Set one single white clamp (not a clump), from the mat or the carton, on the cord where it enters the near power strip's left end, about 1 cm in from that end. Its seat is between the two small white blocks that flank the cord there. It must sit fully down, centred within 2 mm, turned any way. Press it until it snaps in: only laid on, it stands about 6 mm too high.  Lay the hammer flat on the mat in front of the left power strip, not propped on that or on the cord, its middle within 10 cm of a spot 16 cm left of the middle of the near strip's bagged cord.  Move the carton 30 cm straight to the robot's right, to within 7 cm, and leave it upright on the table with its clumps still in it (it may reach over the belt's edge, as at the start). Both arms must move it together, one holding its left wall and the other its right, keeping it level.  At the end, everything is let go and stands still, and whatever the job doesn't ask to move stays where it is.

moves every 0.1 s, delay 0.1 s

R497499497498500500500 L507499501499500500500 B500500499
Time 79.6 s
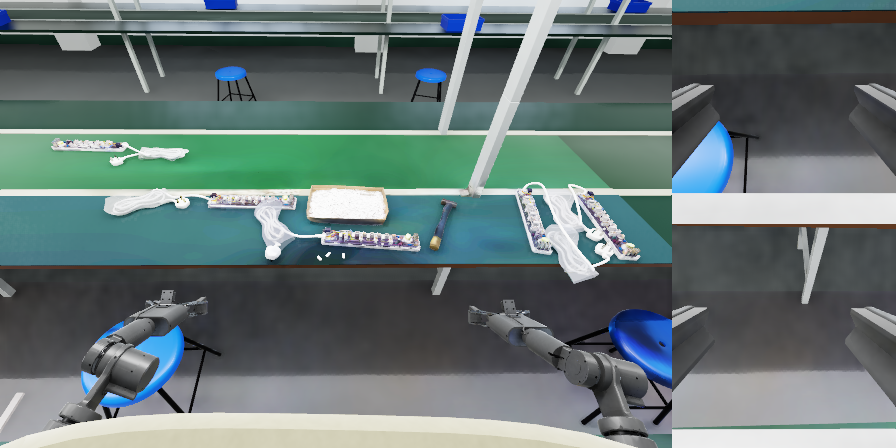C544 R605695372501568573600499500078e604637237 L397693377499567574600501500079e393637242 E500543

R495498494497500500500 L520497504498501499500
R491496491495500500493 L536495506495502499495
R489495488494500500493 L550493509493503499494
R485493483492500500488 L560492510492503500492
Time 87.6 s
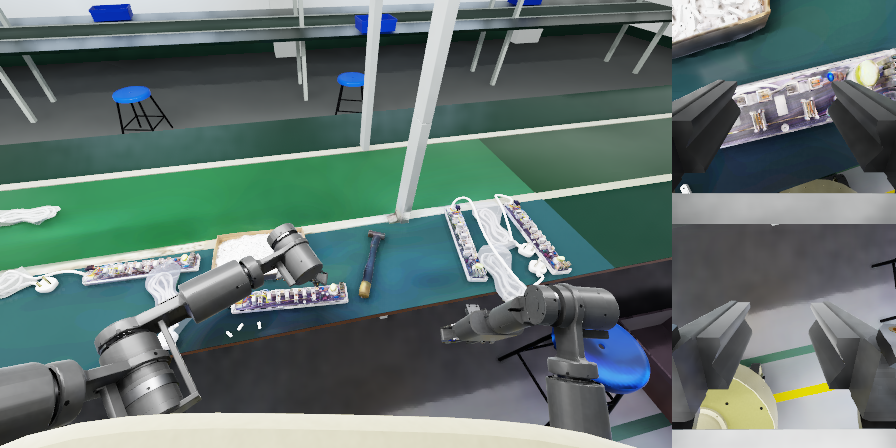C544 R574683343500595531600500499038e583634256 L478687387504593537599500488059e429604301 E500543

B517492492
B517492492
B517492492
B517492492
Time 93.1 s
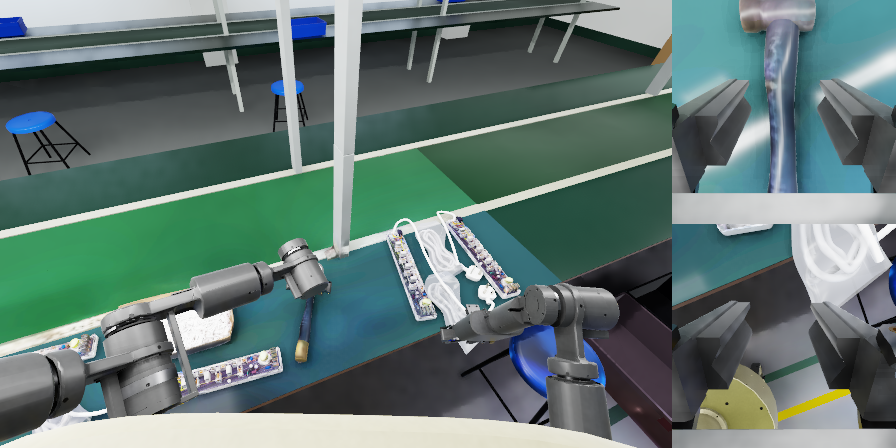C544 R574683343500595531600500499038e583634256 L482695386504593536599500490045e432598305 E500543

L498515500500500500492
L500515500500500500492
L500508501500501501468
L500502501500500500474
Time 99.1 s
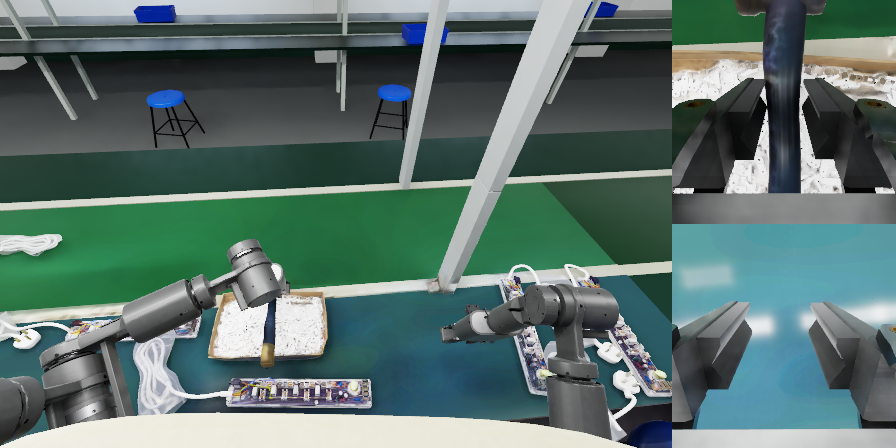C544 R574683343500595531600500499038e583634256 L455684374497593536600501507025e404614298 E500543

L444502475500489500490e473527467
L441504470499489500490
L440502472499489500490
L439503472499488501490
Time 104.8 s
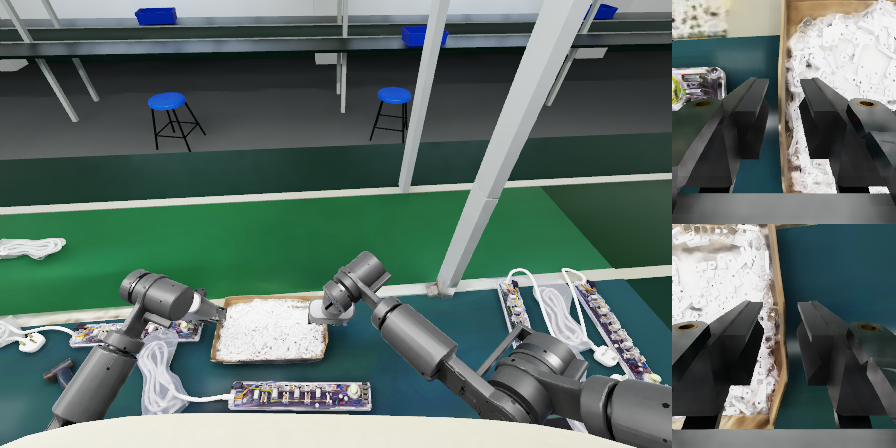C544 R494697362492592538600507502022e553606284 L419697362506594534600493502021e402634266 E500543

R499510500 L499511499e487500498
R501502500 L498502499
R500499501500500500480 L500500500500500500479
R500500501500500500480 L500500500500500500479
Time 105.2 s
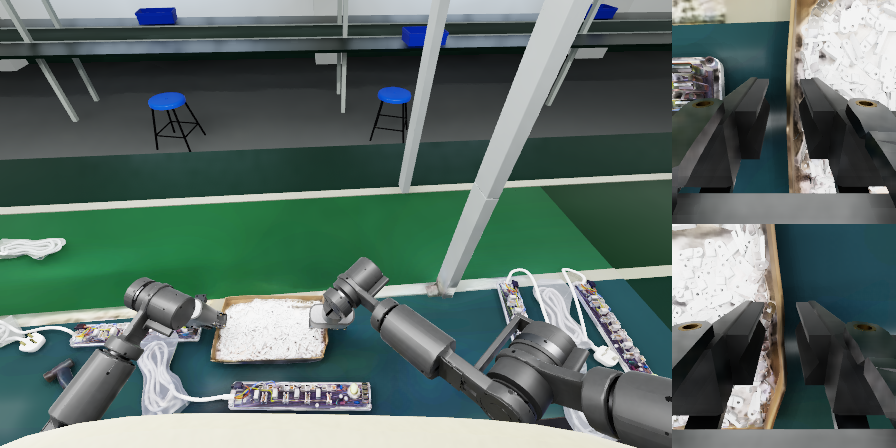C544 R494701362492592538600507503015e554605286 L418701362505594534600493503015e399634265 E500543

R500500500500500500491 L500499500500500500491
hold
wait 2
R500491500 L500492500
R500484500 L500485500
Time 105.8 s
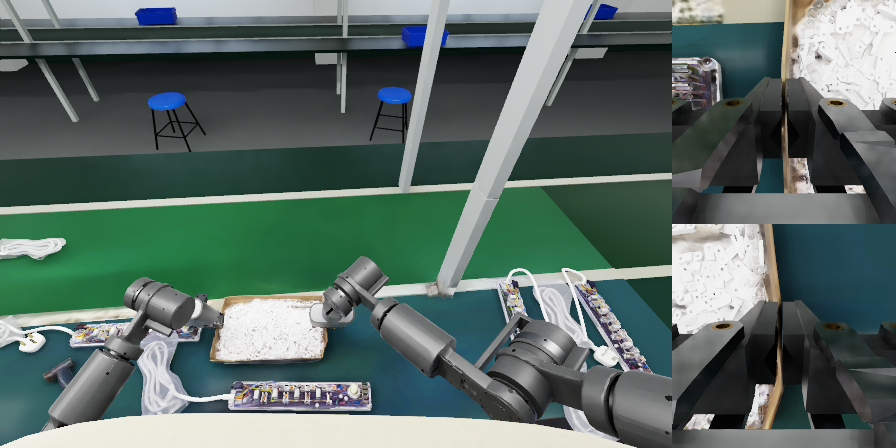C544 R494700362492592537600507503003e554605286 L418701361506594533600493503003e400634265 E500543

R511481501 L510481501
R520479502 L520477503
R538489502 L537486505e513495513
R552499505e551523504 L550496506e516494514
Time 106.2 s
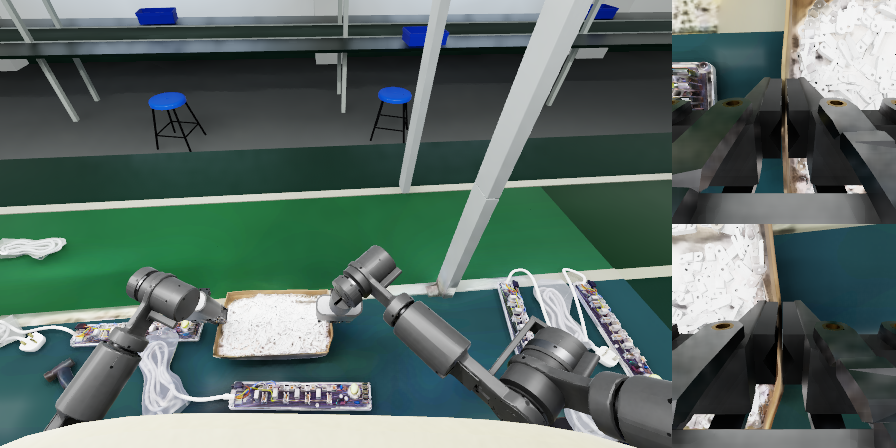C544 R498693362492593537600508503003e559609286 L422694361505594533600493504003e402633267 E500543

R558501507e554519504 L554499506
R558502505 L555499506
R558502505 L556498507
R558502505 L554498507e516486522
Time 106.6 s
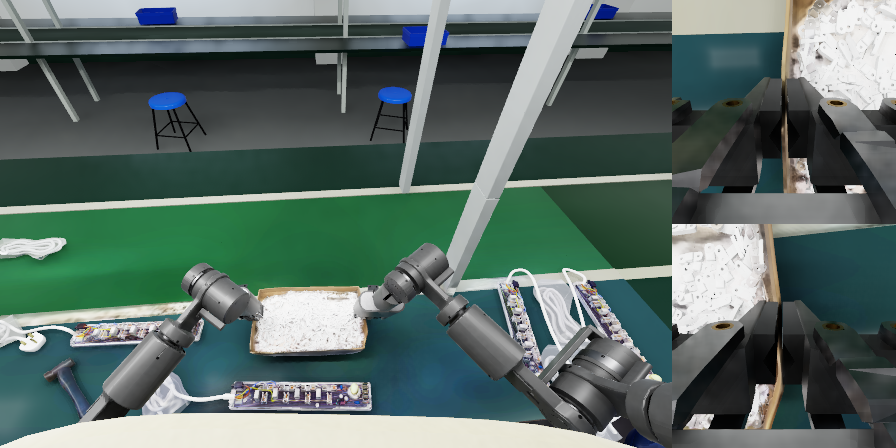C544 R523692364492592538600507503003e582618286 L447694364505594533600493504003e414629274 E500543

R557502506 L554498506e513484525
R557501506 L555499506
R555500505 L554499507
R557501505 L556497507e526473525
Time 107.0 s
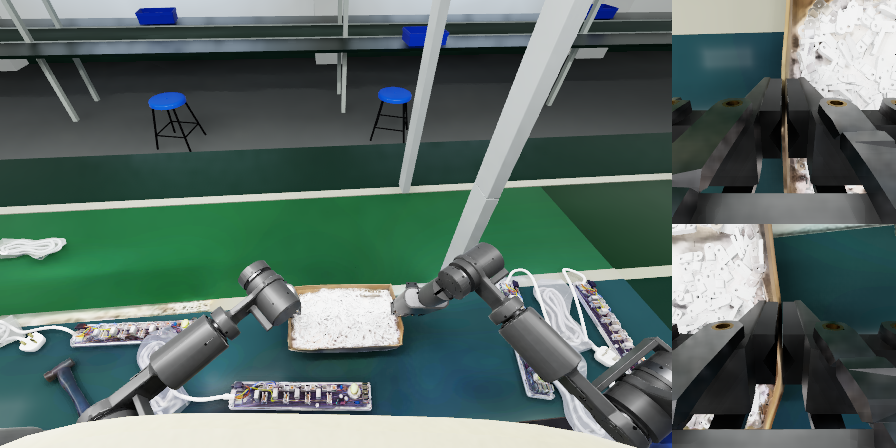C544 R547692367492592537600507503003e601621284 L471694366505594533600493504003e423622283 E500543

R552503505e534502488 L549500506e512468534
R546504505e528501488 L544502505
R527514502 L525512504
R512522501 L510520503
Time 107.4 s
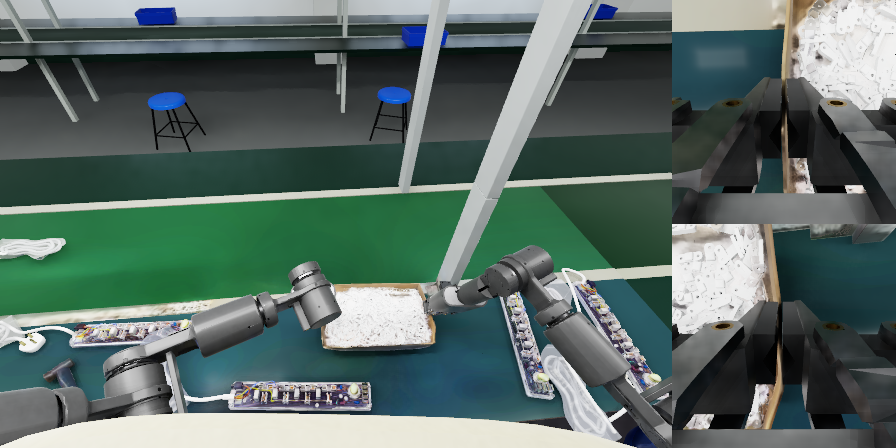C544 R567694369493592537600507502003e614621281 L491695368505594533600493504003e431609295 E500543

R503518500 L503517501
R501512499 L501511501
R500505500 L499505500
hold
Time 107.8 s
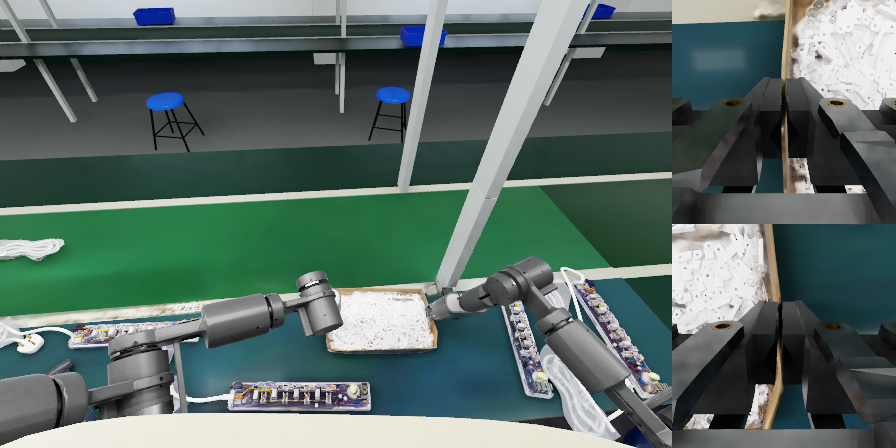C544 R569701369493592538600507502003e615622279 L493701369506594534600493503003e433605299 E500543

hold
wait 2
R500500500500500500518 L500499500500500500517
R500500499500500500518 L500499501500500500517
R500498500500500500515 L500496500500500500515
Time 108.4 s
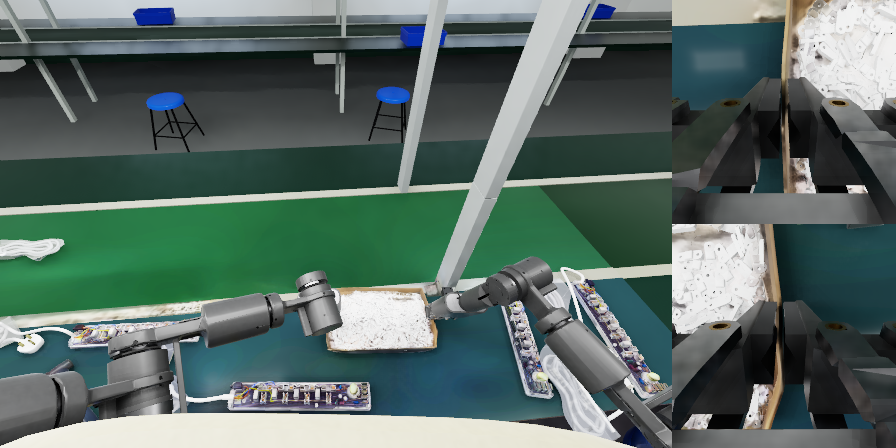C544 R569701369493592538600507502010e615622279 L493701369506594534600493503010e432605299 E500543

R500497500 L501491500
R500496500 L499478497e495509494
R500496500 L497467495e492513493
R500493500 L485480474496498500500
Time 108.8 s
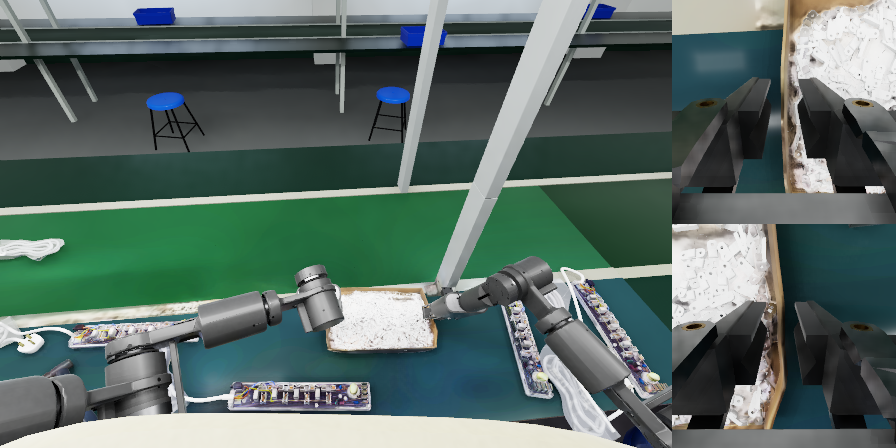C544 R568700369492592537600507503019e615622279 L493694368506594534600493502018e430607298 E500543

R500490499 L474494453493497501500
R501488499 L471501446492496501507
R501487499 L467507445491496501507
R500486498 L472503446492497500508e484529467
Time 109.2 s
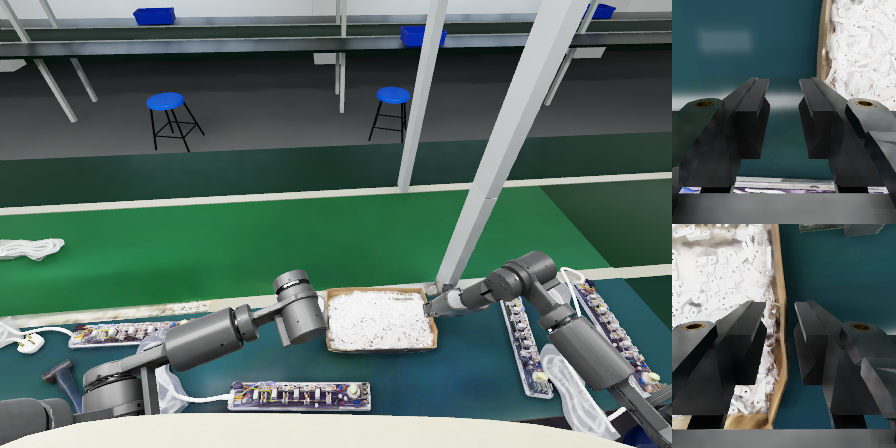C544 R568696368492592537600507503019e616621280 L482691350504597525599494508022e421617291 E500543

R501485496 L470504445491496501505e488528463
R501485493500500500510 L471505444491496501506
R501485491500500500510 L471505444492497501500
R501486490501500500512 L470504444492496501506
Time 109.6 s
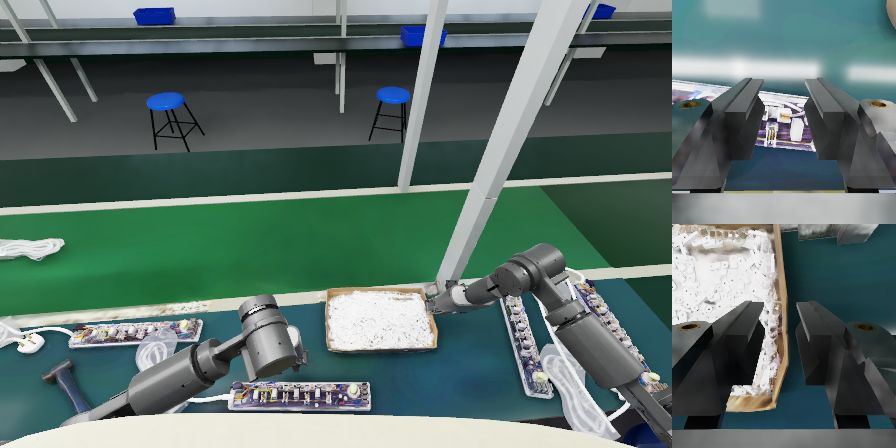C544 R568689366492592538600507503023e618621280 L470692326502599512599497514028e414628278 E500543

R502488490500500500507 L470504446492496501505e488518461
R502492493500500500507 L475510453493497500506e491515460
R501495495500500500505 L480517458493497500500
R501496495500500500506 L488517477496498500500
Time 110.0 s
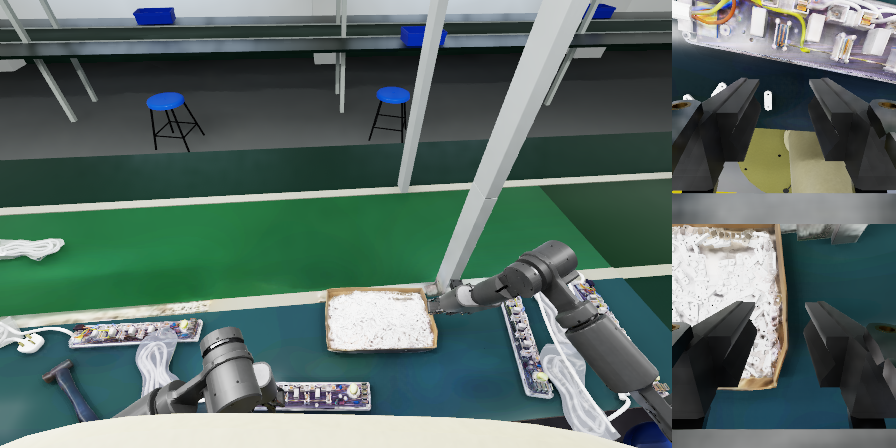C544 R569685363492592538600507503032e620620279 L458696305501600502598499519034e408635263 E500543

R500496495500501500505 L496517493
R500498497 L499509499e503502491
Le506501493
hold
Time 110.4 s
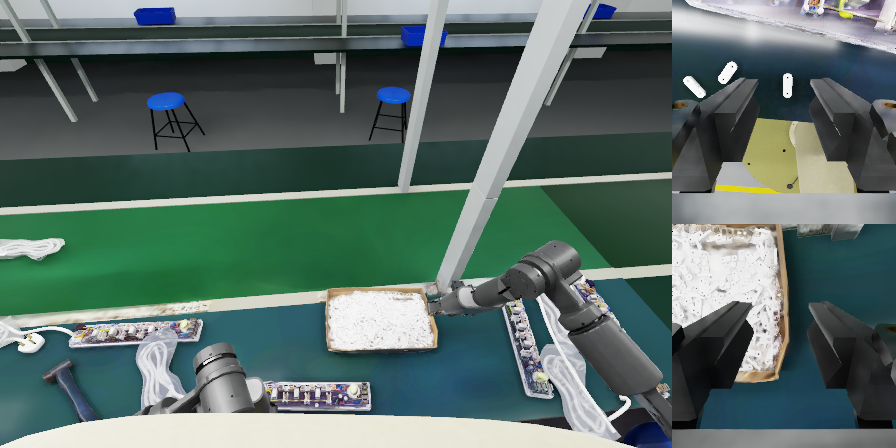C544 R568683362492592538600508503036e621620279 L456701301500600500598500520034e405637258 E500543

hold
hold
L501508500500501500487
L502516499500502500487
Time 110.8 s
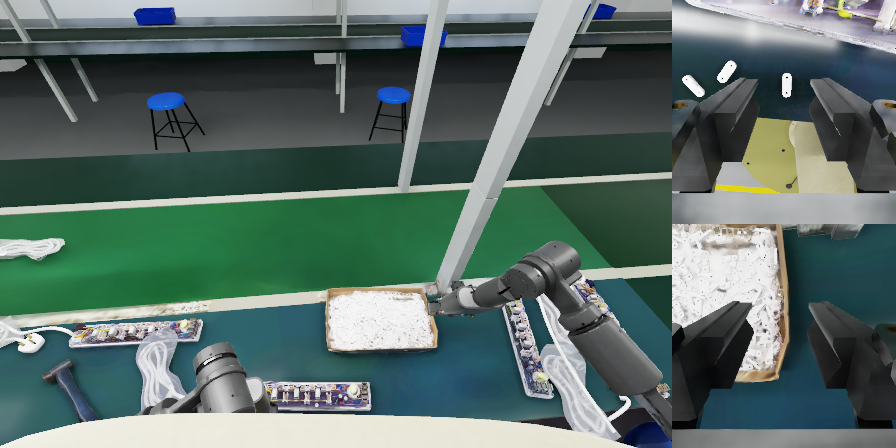C544 R568684362492592538600508503036e621620279 L456701301500600500598500520034e406637257 E500543

L502517499500501500486
L501516499e503501491
L500510499e505501491
L501505499
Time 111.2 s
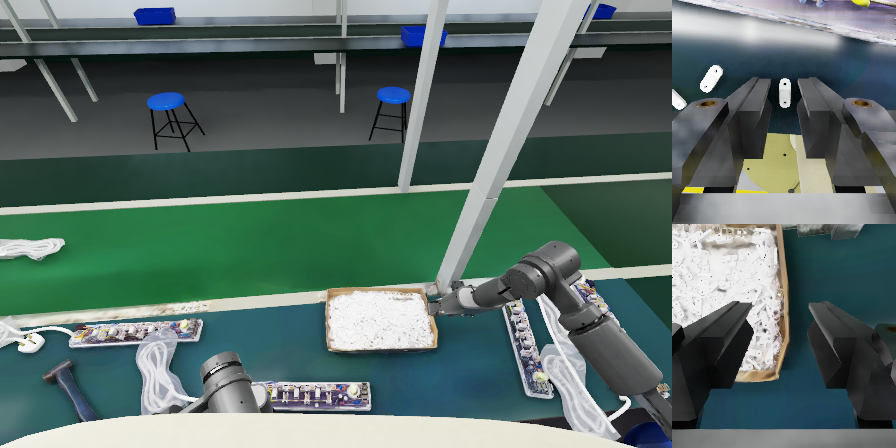C544 R568684362492592538600508502036e621620279 L456708300500600500598500518018e406637255 E500543

hold
hold
L500500500500500500482
L500500500500500500482
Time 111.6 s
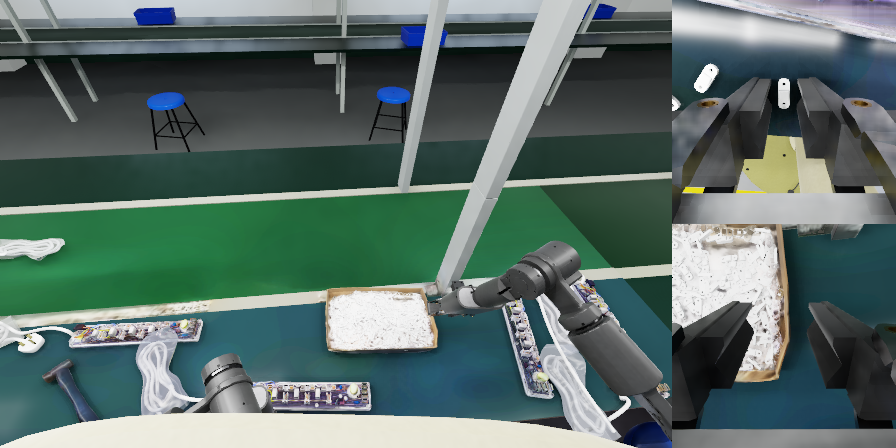C544 R568684362492592538600508502036e621620279 L457709300501600500598499519012e406637254 E500543

L499499501500500500493
L500499500500500500494
L500500500500500500494e504500496
hold
hold
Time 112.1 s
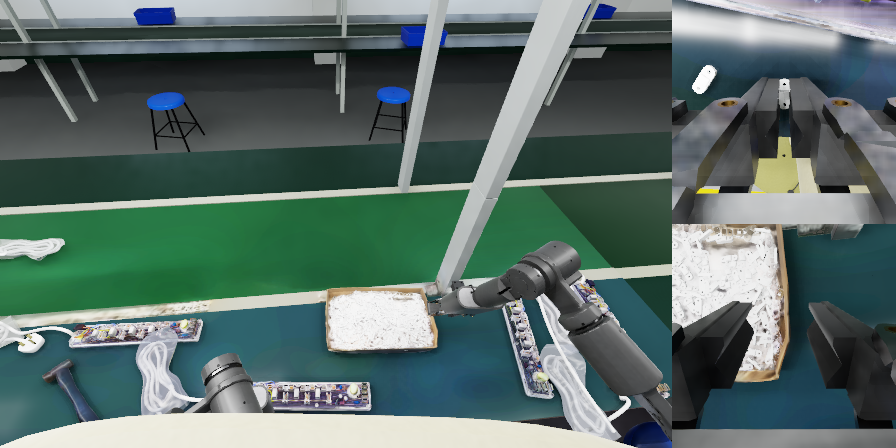C544 R568684362492592538600508502036e621620279 L457709300501600500598499518006e407637253 E500543

hold
hold
L500493500
L500486500
L495472503
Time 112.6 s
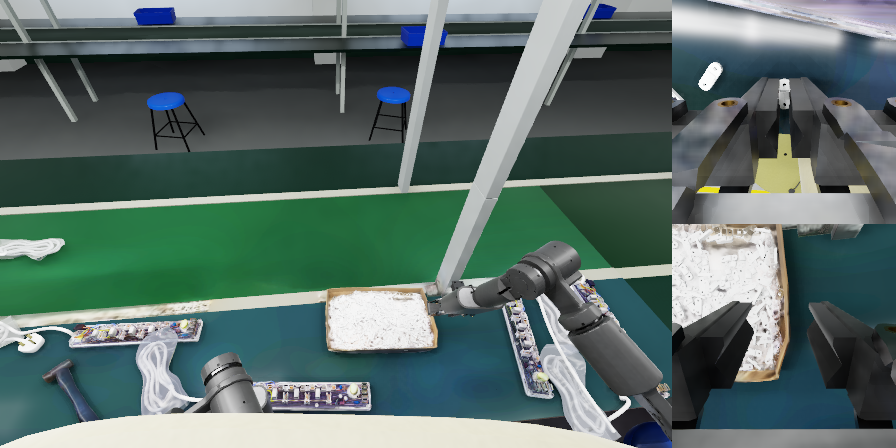C544 R568684362492592538600508502036e621620279 L456708300500600499598500519006e407637254 E500543

L491460507500501500494
L478472520500507500494
L466486532500513500494
L465496532500512500494
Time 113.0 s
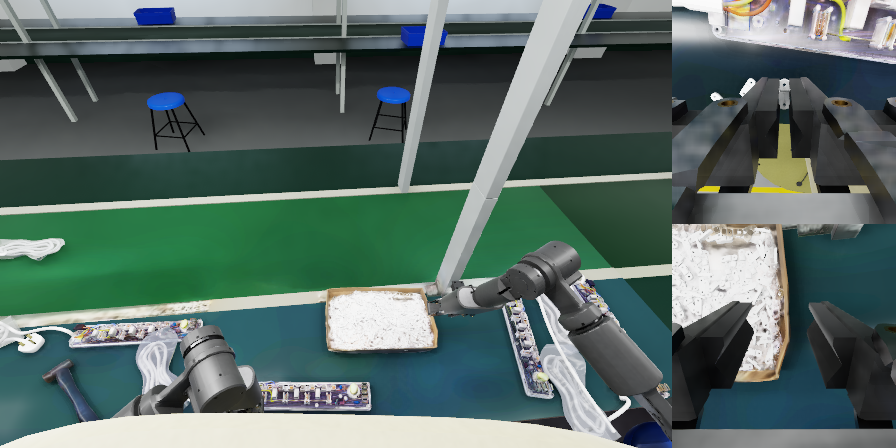C544 R568684362492592538600508502036e621620279 L452696304501600499599499513006e407636259 E500543

L468502530500510500494
L481508518500505500494
L494513506
L499508501
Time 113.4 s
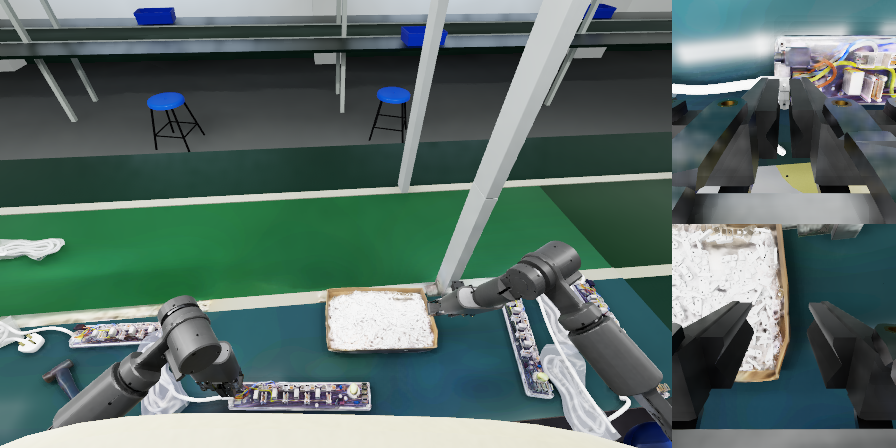C544 R568684362492592538600508502036e621620279 L439697317500600500600500500006e396634267 E500543

hold
Le504501496
Le504501496
hold
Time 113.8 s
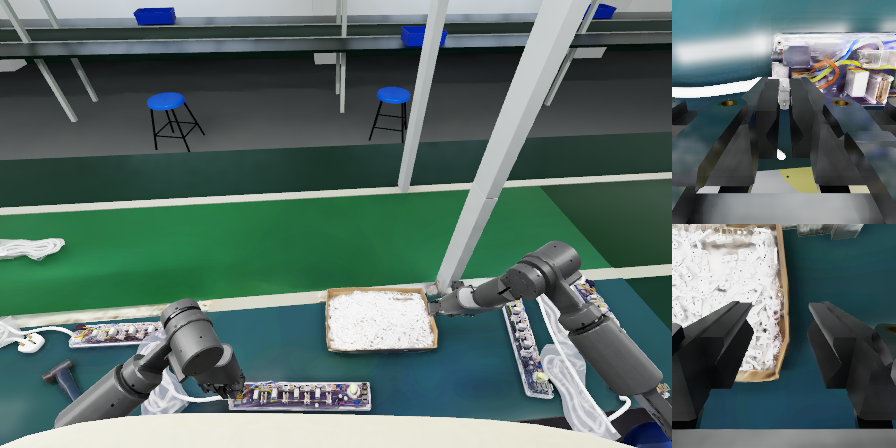C544 R568684362492592538600508502036e621620279 L439699317500600499600500499006e396634266 E500543

hold
hold
L499504500
L498508501
L498508501
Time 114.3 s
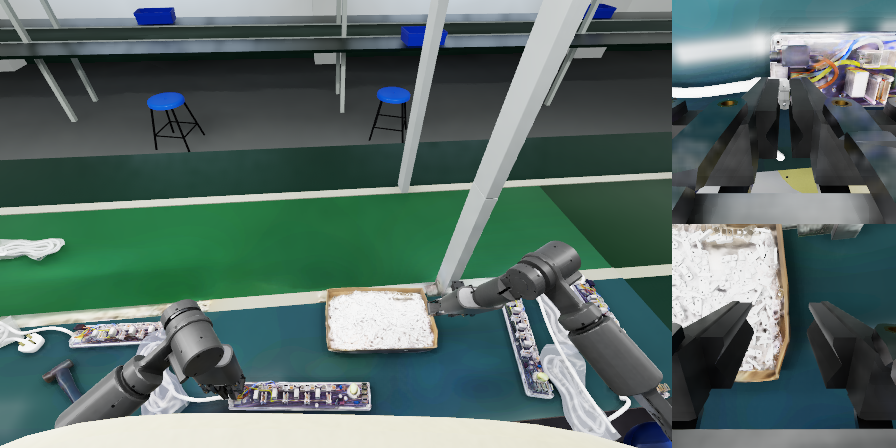C544 R568684362492592538600508502036e621620279 L439700317501600499600499499006e396634266 E500543

L499508500
L500507500
L500506500
L500503500
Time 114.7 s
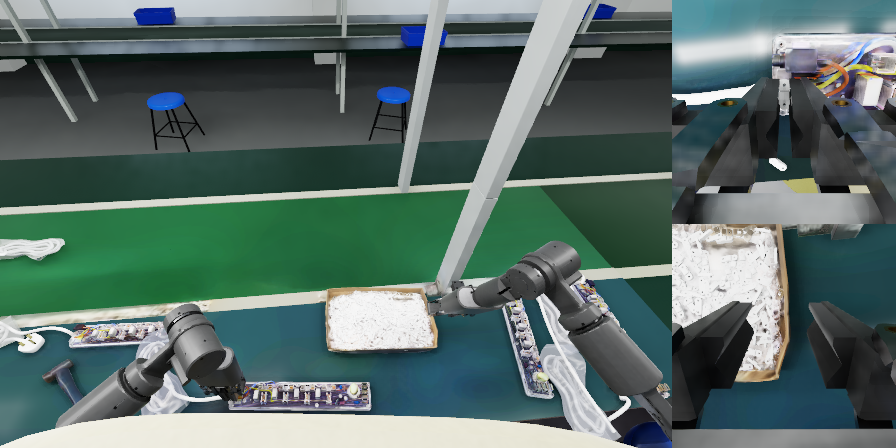C544 R568684362492592538600508502036e621620279 L438703317500600499600500499006e396634265 E500543

hold
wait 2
L500500500500500500514
L500500500500500500509
L500495500500500500507
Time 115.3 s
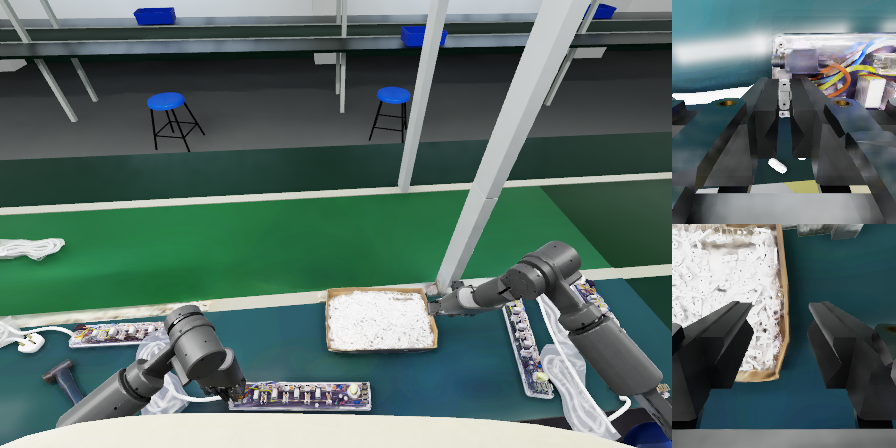C544 R568684362492592538600508502036e621620279 L439704317501600499600499499010e396634265 E500543

L500491499
L500479499500500500511
L500467500500500500511
L500472501500500500517
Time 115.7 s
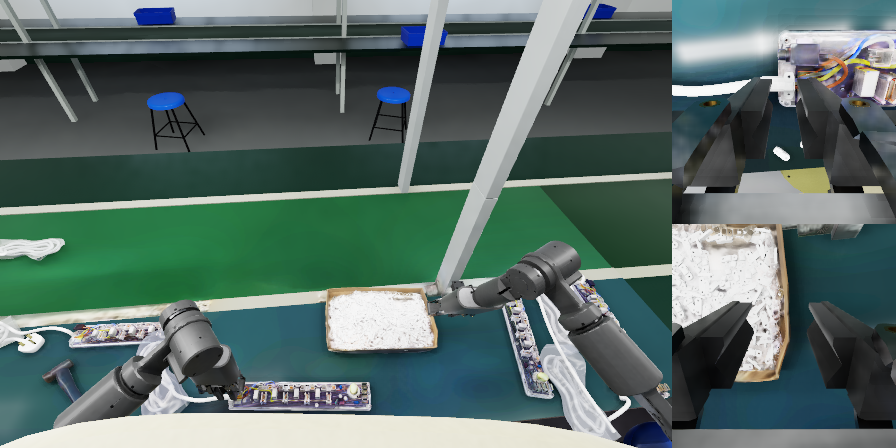C544 R568684362492592538600508502036e621620279 L437698317500600499600500500020e396634266 E500543

L500480501500500500511
L500490500500500500507
L500497501
L500499500
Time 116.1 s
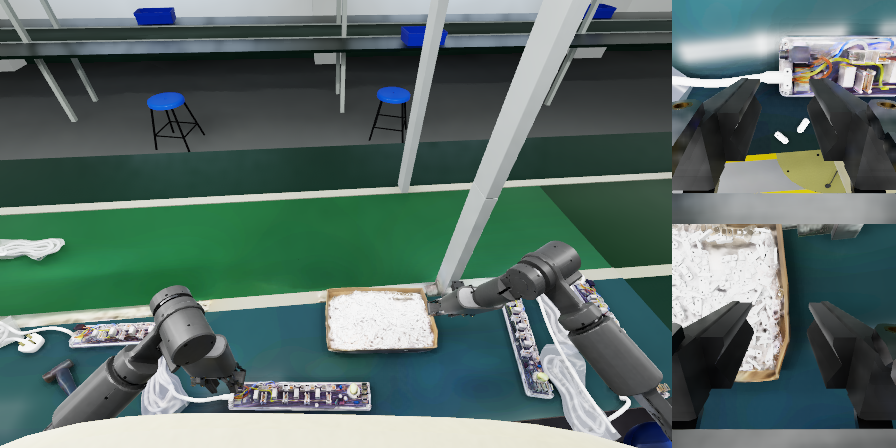C544 R568684362492592538600508502036e621620279 L437691317500600499600500500032e398633269 E500543

hold
hold
hold
hold
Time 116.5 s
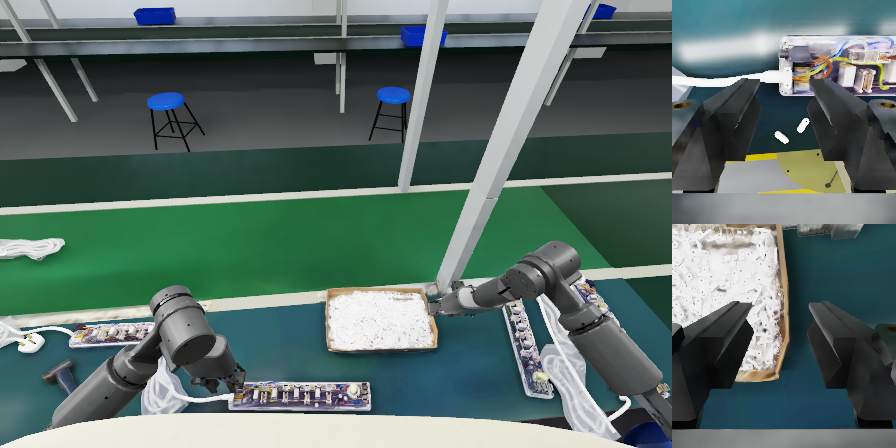C544 R568684362492592538600508502036e621620279 L437691317500600499600500500032e398633269 E500543

hold
hold
hold
hold
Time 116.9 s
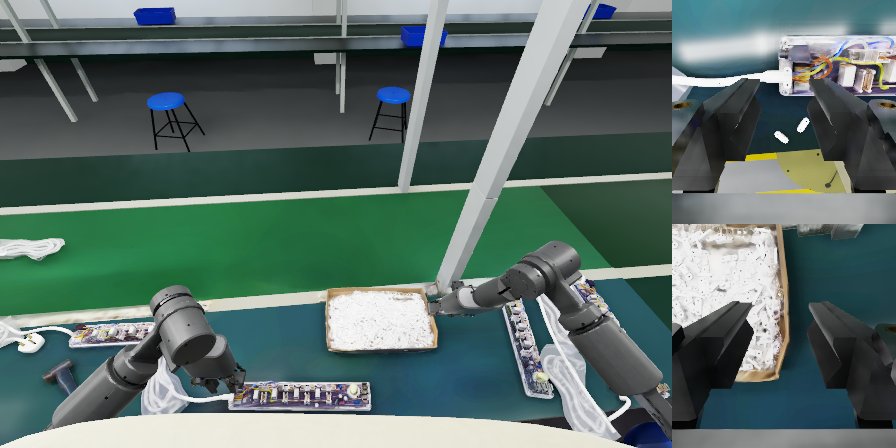C544 R568684362492592538600508502036e621620279 L437690317500600499600500500032e398633269 E500543

hold
hold
hold
